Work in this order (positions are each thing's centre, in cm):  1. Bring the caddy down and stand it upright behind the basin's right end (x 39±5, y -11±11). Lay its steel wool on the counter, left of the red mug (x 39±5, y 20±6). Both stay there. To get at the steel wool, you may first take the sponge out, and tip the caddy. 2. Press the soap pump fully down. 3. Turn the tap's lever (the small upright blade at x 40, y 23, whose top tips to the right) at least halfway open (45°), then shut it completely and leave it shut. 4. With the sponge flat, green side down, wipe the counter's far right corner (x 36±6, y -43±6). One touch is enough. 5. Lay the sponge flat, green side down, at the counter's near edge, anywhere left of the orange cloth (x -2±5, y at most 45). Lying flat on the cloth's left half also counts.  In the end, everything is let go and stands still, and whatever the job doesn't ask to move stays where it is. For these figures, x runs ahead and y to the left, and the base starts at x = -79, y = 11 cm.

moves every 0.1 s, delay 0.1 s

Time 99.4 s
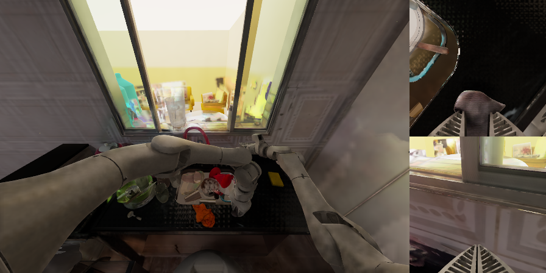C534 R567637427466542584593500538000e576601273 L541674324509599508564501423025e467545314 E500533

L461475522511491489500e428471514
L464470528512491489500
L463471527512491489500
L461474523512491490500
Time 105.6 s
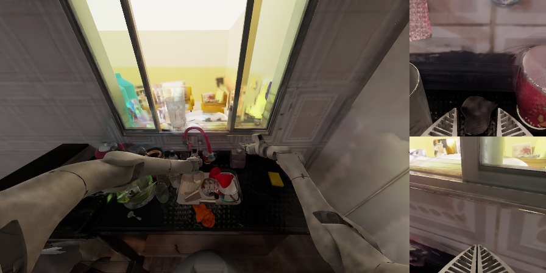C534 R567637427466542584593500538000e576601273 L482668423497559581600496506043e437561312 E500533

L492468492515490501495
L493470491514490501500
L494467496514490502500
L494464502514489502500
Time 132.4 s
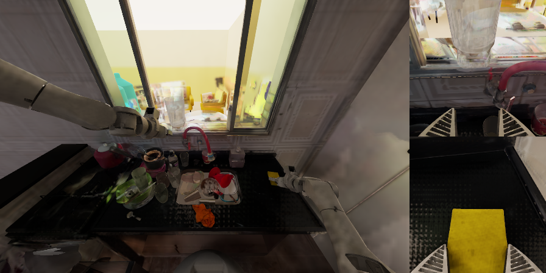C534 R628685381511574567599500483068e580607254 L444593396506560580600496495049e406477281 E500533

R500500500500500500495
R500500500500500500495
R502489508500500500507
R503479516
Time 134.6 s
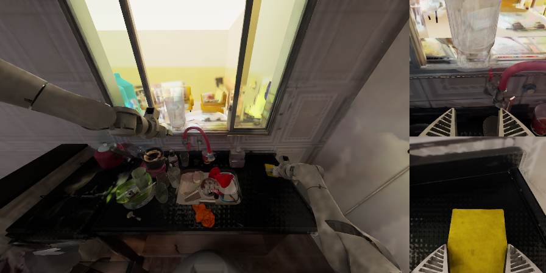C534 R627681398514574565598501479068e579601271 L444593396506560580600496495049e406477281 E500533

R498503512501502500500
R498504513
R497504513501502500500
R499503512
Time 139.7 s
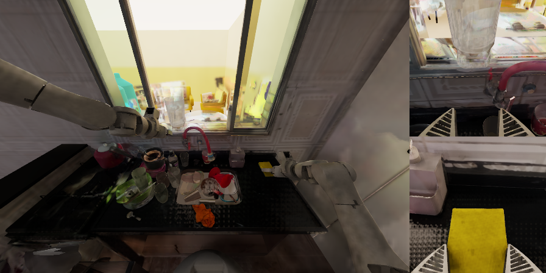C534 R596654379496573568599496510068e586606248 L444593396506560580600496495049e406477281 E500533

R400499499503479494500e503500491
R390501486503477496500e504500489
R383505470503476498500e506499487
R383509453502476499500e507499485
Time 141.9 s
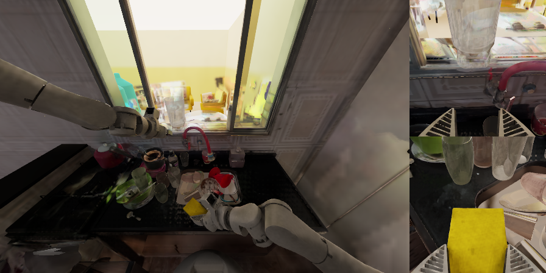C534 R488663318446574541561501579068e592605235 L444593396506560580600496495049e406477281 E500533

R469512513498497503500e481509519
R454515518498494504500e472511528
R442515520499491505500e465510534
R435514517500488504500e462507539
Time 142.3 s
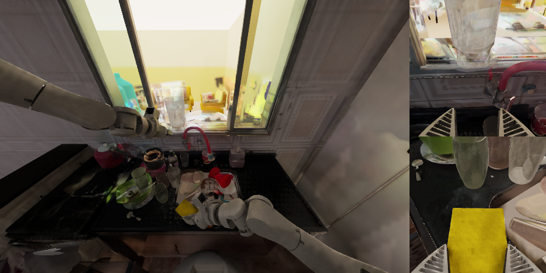C534 R471671321439572533554507584068e583607243 L444593396506560580600496495049e406477281 E500533

R433512513501485502500e459503542
R436510510503484500500e459499542
R444508507504484499500e463495539
R456507505504484498500e468492534
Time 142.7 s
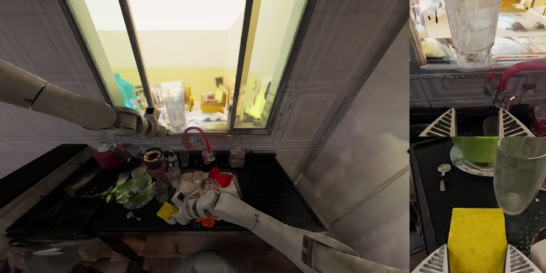C534 R446679322433572519533505594068e569608257 L444593396506560580600496495049e406477281 E500533

R469505505504487497500e475492527
R482501504503493498500e484494517
R492498504e493497508
R498498502
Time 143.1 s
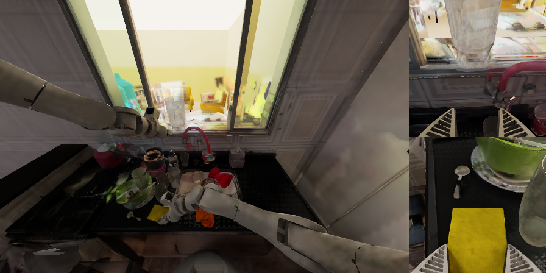C534 R438681323434573514521501598068e561606265 L444593396506560580600496495049e406477281 E500533

R499499501
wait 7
R500501500
R500503500
R500504500
R500504501
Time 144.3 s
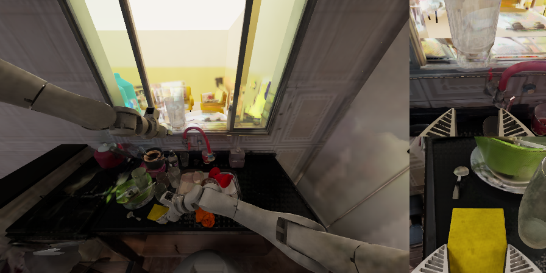C534 R438681323434573514521500598068e561606265 L444593396506560580600496495049e406477281 E500533

R500504501
R500503501
R500503501
R501503501
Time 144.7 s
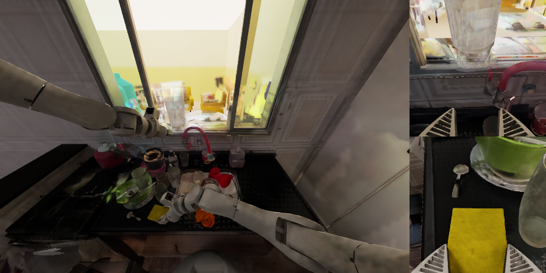C534 R438682323434573514521501598068e561606265 L444593396506560580600496495049e406477281 E500533

R501503501
R501503500
R501504500
R501504500
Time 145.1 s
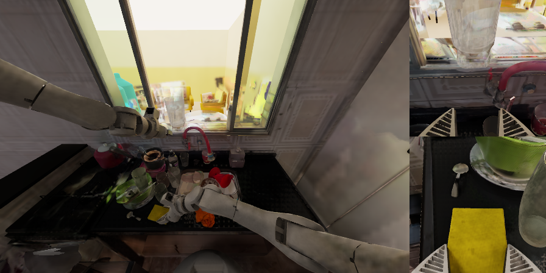C534 R438683324433573514521500598068e561606265 L444593396506560580600496495049e406477281 E500533

R501503500
R500503500
R500504500
R500503500
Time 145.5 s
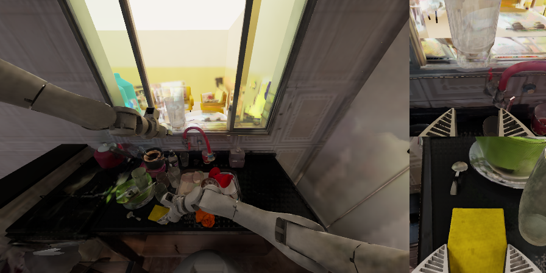C534 R438684324434573514521500598068e560606265 L444593396506560580600496495049e406477281 E500533

R500502499500499499523
R500501499500499499523
R501501501500500500512
R503502501
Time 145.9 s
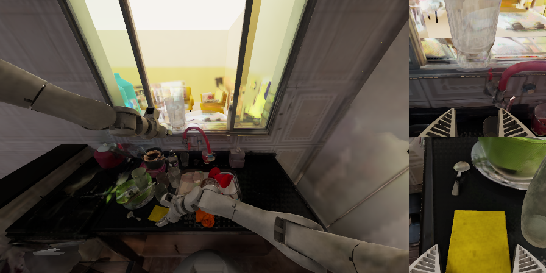C534 R437684323433573513520500598089e560606265 L444593396506560580600496495049e406477281 E500533

R502501501
hold
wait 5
R507482499
R513464498
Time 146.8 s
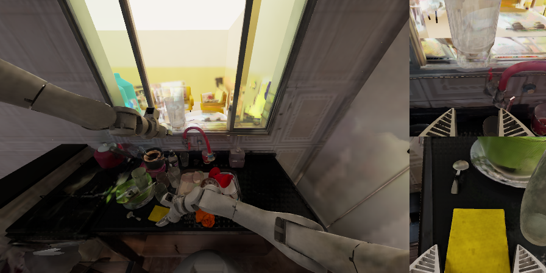C534 R438681324433573514521500598089e562606265 L444593396506560580600496495049e406477281 E500533

R523463492
R530467489
R534470486
R534471486
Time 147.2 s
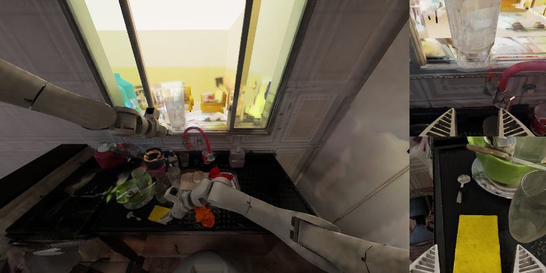C534 R449666321433573514521500598089e571605265 L444593396506560580600496495049e406477281 E500533

R535472485
R535472485
R521485489
R507499494
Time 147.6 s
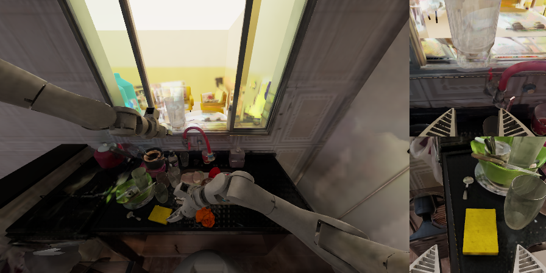C534 R460655317433573514521500598089e580604263 L444593396506560580600496495049e406477281 E500533

R501502497
R501502497
R501501497
R501501497
hold
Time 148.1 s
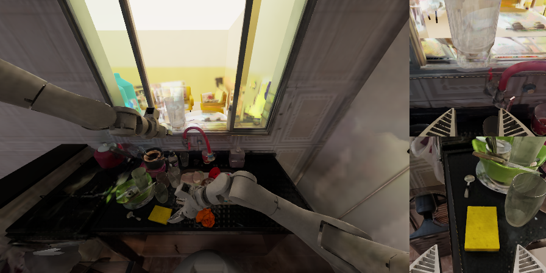C534 R460655316433573514521500598089e581604263 L444593396506560580600496495049e406477281 E500533

hold
hold
hold
hold
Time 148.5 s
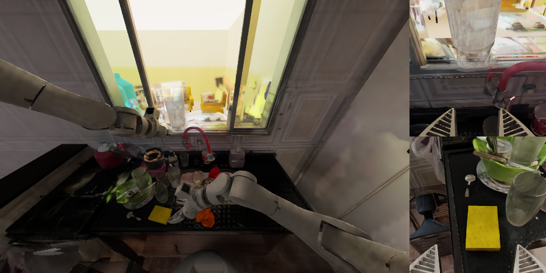C534 R460655316434573514521500598089e581604263 L444593396506560580600496495049e406477281 E500533

hold
hold
hold
hold
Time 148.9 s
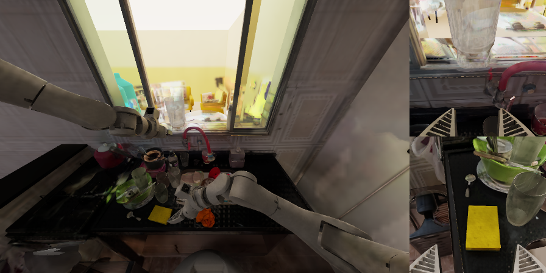C534 R461655316434573514520500598089e581604263 L444593396506560580600496495049e406477281 E500533

hold
hold
hold
hold
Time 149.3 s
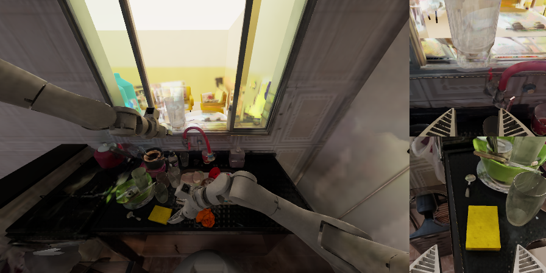C534 R461655316434573514520500598089e581604263 L444593396506560580600496495049e406477281 E500533

done
